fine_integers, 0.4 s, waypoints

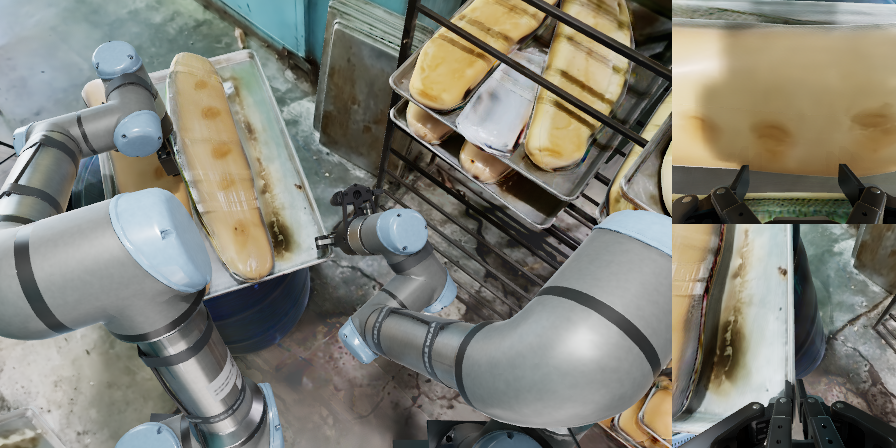R 444 11 40, 30 41 -86, 34 -89 -31, 8. L 617 373 84, 0 -1 -100, 92 38 0, 88. Camera 42 -4 1005, 42 0 -91, 2 -100 1
44439,1054,3976,-26819,-4009,-5149,792,61705,37345,8448,17450,26080,-108,8760

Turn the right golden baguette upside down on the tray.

44439,1053,3974,-26823,-4142,-5063,5,63774,31677,6239,17256,25802,-453,8760
